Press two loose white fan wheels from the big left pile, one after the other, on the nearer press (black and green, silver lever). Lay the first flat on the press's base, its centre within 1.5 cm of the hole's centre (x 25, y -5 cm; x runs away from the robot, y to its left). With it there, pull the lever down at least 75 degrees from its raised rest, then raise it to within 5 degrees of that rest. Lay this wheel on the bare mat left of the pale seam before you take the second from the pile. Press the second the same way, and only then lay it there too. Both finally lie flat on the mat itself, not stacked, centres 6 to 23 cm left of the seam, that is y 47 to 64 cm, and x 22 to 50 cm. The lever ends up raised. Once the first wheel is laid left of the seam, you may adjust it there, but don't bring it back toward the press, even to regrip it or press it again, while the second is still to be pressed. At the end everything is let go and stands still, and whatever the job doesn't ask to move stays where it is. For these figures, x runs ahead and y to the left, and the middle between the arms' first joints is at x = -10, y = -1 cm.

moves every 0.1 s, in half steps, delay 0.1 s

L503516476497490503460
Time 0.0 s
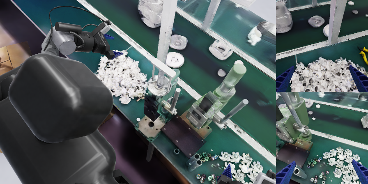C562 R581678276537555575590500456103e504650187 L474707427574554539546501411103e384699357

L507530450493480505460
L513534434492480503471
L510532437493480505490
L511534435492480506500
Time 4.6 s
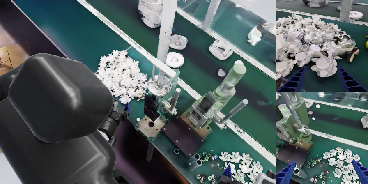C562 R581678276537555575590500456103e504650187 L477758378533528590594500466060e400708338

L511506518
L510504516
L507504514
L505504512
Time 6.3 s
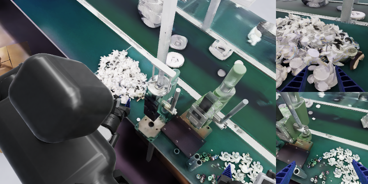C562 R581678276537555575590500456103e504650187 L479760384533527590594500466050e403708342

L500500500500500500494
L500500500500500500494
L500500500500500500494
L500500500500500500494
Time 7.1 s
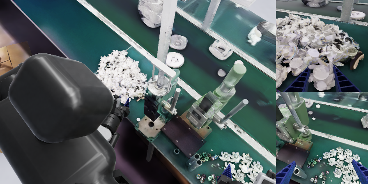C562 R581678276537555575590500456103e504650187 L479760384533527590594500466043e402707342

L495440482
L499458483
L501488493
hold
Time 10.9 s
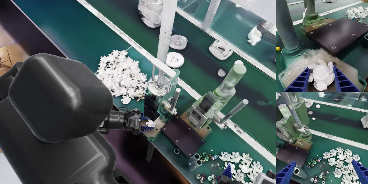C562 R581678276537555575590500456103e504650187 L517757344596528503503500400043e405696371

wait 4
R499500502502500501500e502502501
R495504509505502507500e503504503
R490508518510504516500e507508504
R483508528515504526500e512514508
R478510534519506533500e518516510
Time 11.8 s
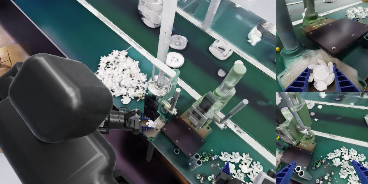C562 R579679279532554578588513454103e506652188 L518757344596528503503500400043e405696371

R473512543521506540500e518520513
R468512549523506547500e524522515
R463508555523506552500e525524517
R457506558522506557500e527524521
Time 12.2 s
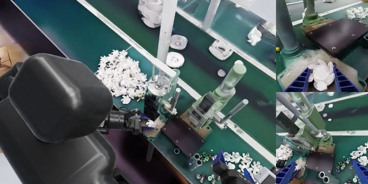C562 R572681289519549585574550455103e510656191 L518757344596528503503500400043e405696371

R453504563521504561500e530524523
R449500564519504567500e533524526
R446496565516502570500e535522530
R443490565515498571500e536522532
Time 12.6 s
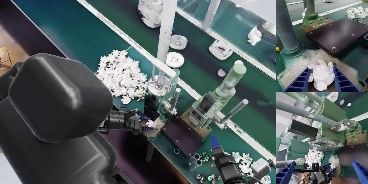C562 R561681303500540592538585463103e517661197 L518757344596528503503500400043e405696371

R443486562511496573500e538520536
R443482559505494573500e537516537
R441478555501492575500e537514537
R442476551498490572500e535510539
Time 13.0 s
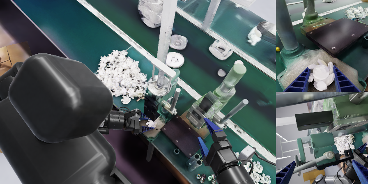C562 R549677315477529593487594468103e524665204 L518757344596528503503500400043e405696371

R445474548493490568500e534508537
R448474542489488567500e532506539
R449472537486486565500e532502539
R455474533484486561500e530500539
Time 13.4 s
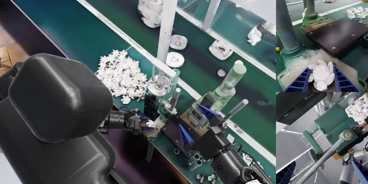C562 R537671324457518588445573458103e531666212 L518757344596528503503500400043e405696371

R461474530484484555500e528498538
R465476525482486551500e525496535
R470476522482486545500e522494530
R473480519483486541500e520494528
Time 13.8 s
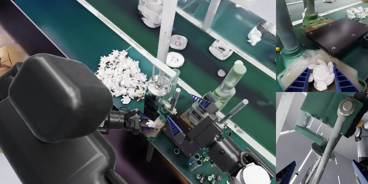C562 R530665330442509581428541444103e536666219 L518757344596528503503500400043e405696371

R478484516484488534500e516494524
R482486511485490527500e513494519
R486486509487492521500e511494515
R491492508491494516500e506496511
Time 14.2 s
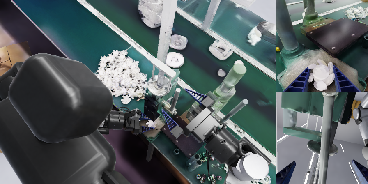C562 R526662332435505576426518435103e539665224 L518757344596528503503500400043e405696371

R496496505495498509500e503498505
Re502498501
hold
hold
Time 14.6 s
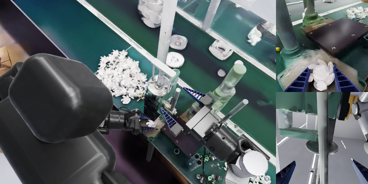C562 R525661333434504575426514434103e540664225 L518757344596528503503500400043e405696371

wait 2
R500500500500500500460 L500500500500502500521
R500500500500500500460 L500500500500502500521
R500500500500500500460 L499500504503500500512
R500500500500500500460 L497502503
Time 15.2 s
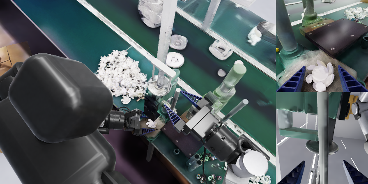C562 R525661333434504575426514434057e540664225 L518757344596527502502500400063e405696371

R500500500500500500460
R500500500500500500460
R500500500500500500475
R500500500500500500487
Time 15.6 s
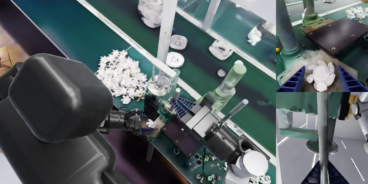C562 R525661333434504575426514434014e539665224 L518757344596527502502500400063e405696371

R500500500500500500487
R500500500500500500487
R489504488512500489490 L492492501
R477506475524500479490 L484484500
R473510471528500474490 L479478497
R473514471528500474490 L474476496
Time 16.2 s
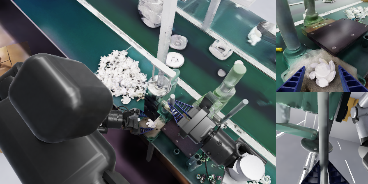C562 R521662329435502576429532438014e536667221 L515754345596528503502501400063e402695373

R474516472528500474490 L471478496
R474518472527500476490 L473480495
R476522473528500474490 L476484495
R477524475528498474490 L477488496
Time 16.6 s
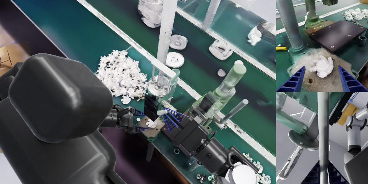C562 R516666323435498576438558447014e531672217 L509751345596528503502501400063e397693375

R479526476527500476490 L487494497
R479530479528500474490 L495496496
R480532480528500474490 L500496497
R482532481527500476490
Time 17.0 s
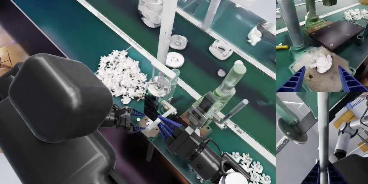C562 R512672319434496575452579462014e525678216 L507750344596528503502501400063e395692375

R483534483527500476490
R485536484528500474490
R488538487528500474490
R489540488527500476490
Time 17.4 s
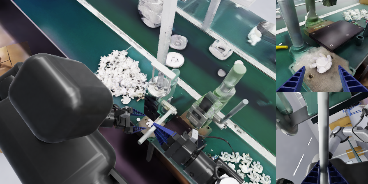C562 R509680315433493574469593481014e519684217 L507750344596528502502501400063e395692375

R492540491527500476490
R492540493527498476490
R494542495527498476490
R497542497527500476490
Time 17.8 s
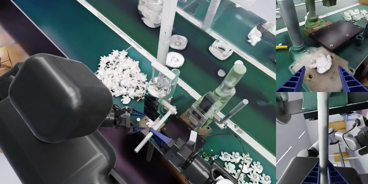C562 R507688314431491572488599501014e516689219 L507750344596527502502501400063e395692375

R498524499516500488490
R498508499
R498484499488498511490
R500466500475500523490
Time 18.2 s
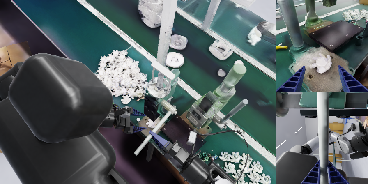C562 R507690314431491571491599504014e515690221 L507750344596527502502501400063e395692375

R503458503472500526490
R503458505472500526490
R506458508473500524490
R508460509473500524490
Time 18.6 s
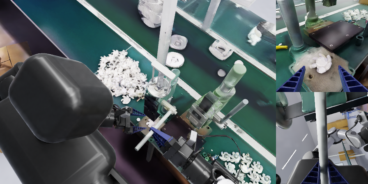C562 R508682315432493573471594483014e518685217 L507750344596527502502501400063e395692375

R511460512473500527490
R514460515473500527490
R515462516473500524490
R517464517473500524490
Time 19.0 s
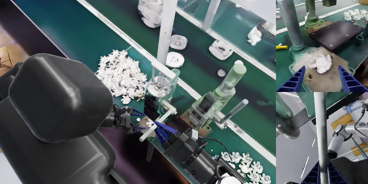C562 R511674318433495574454581464014e523680216 L507750344596527502502501400063e395692375

R518466521472500526490
R521468524472500526490
R523470525473500524490
R524472527473500524490
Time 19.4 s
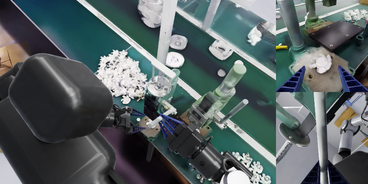C562 R515668322434498575440561448014e529674217 L507750344596527502502501400063e395692375

R526476528473502524490
R527478529472502526490
R526482528476502524490
R523488525480502520490
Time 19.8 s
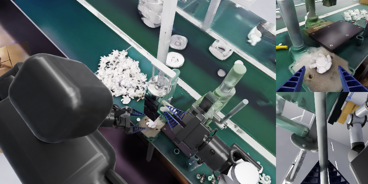C562 R520663327434501575431537438014e535669220 L507750344596527502502501400063e395692375

R518490521484502515490
R512494513491500508490
R511496512492500506490
R511496512492502509490
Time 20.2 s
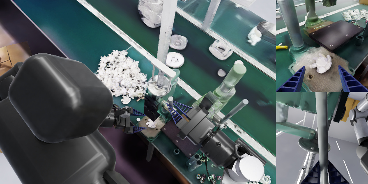C562 R522662330434503575428525435014e538666222 L507750344596527502502501400063e395692375

R509498511492502509490
R509498511492500509490
R509498511492500506490
R508498509492500506490
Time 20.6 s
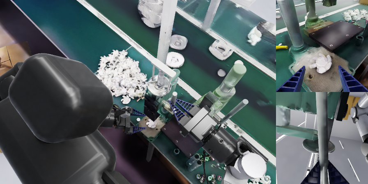C562 R524661332434503575427517434014e539665224 L507750344596527502502501400063e395692375

R508498509492500506490
R506500505
R503500503
hold
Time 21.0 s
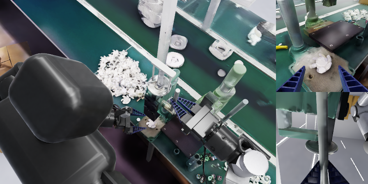C562 R525661333433504575426513434014e540664225 L507750344596527502502501400063e396692375

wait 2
L516516500
L528526501
L531526501
L523520504
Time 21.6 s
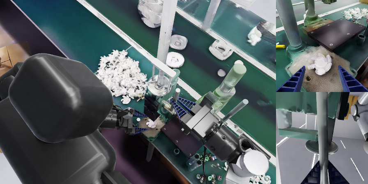C562 R525661333433504575426513434014e540664225 L511754344596528502502500400063e399694374

L521512503
L521508503
L520504501
L516504500
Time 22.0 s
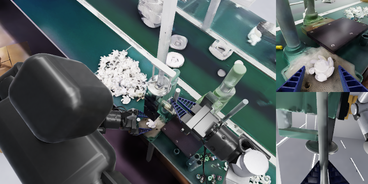C562 R525661333433504575426513434014e540664225 L515756344596528502502501400063e402695372

L516504500
L516504500
L514504502
L513502501
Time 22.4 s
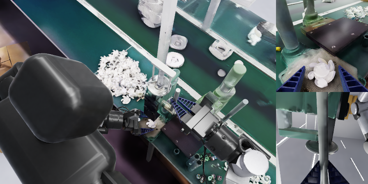C562 R525661333433504575426513434014e540664225 L517757344596528502502501400063e404696371

L507500501
L506500500
hold
hold
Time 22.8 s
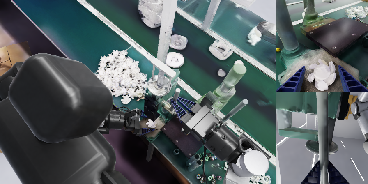C562 R525661333434504575426513434014e540664225 L518757345596528502502501400063e405696371

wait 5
L500500500498500499495
L500500500498500499495
L497500500500500500494
L498500499500500500494
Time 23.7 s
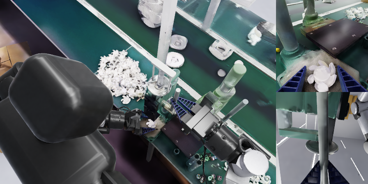C562 R525661333434504575426513434014e540664225 L518757345596527502502500400057e405696371

L498500499499500502494
L499500502500500500494
L500498500500500500494
L497502503500500500494
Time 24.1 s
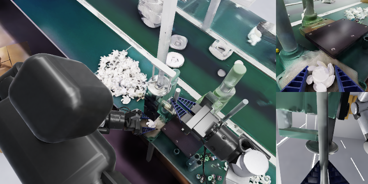C562 R525661333434504575426513434014e540664225 L518757344596527502502500400049e405696371

L499500502500500500494
L499502502502500501494
L500500500500500500494
L500500500500500500494
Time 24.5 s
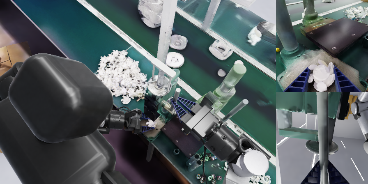C562 R525661333434504575426513434014e540664225 L518757344596527502502500400043e405696371

L500500500500500500495
L500500500500500500495
L479480500500500500507
L456460499
L470470498
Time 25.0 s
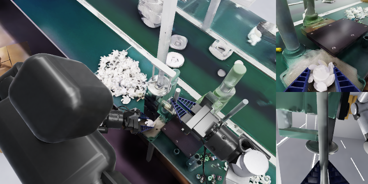C562 R525661333434504575426513434014e540664225 L514753345596528503502501400043e403695372

L492490493
hold
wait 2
L479494518500492500500
L456488538500482500500
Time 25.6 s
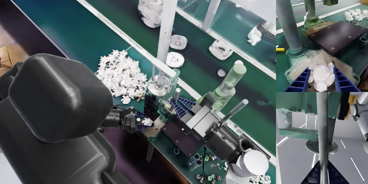C562 R525661333434504575426513434014e540664225 L511751346596527504504500400043e398693374

L445486548500478500500
L469490526500488500500
L471492530500490500500
L461488545498484499500
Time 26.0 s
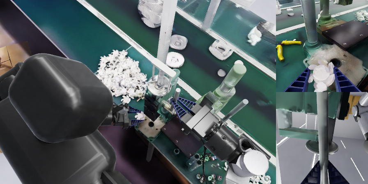C562 R525661333434504575426513434014e540664225 L503749354595527515516500401043e391691375

L450488554500480500500
L471490530500488500500
L474494533500490500500
L465492549498486499500
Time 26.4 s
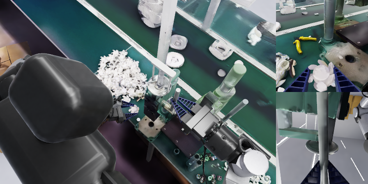C562 R525661333434504575426513434014e540664225 L495748362593528525526500403043e385688375

L456494560500484500500
L474494533500492500500e474490496
L474496536500492500500e474490496
L465496549500488500500
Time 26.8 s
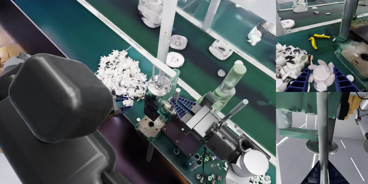C562 R525661333434504575426513434014e540664225 L488747371590528532534500406043e379685376

L457496561501484498500
L477494536501490498500
L474496539500492500500
L462496552500488500500
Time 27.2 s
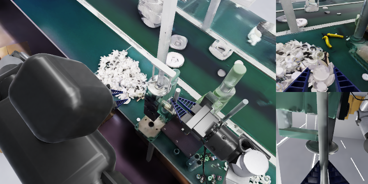C562 R525661333434504575426513434014e540664225 L481746381587528540542499409043e375682376

L457496561502486501500
L475496534500492500500
L474496539501490498500
L464496551500486497500
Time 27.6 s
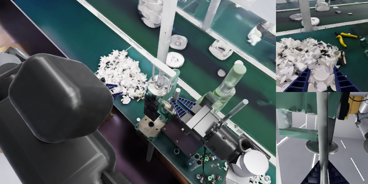C562 R525661333434504575426513434014e540664225 L474746390584528547549499413043e372678378

L456496563500486500500
L474498539502492501500
L474498539502490501500
L465498552500486500500
